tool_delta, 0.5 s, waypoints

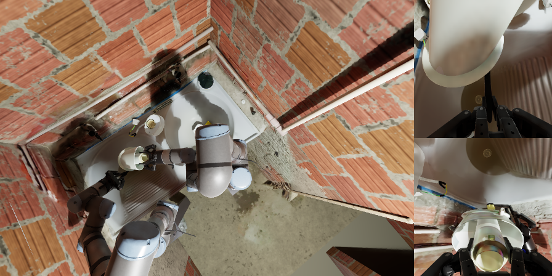R -377 981 64, -92 40 -3, 3 2 -100, 57. L -518 1086 -27, 24 88 41, 61 18 -77, 14. Camera 1201, -1 98 18, 100 1 0

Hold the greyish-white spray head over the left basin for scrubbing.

R500500500500501500460 L485493488506502517487
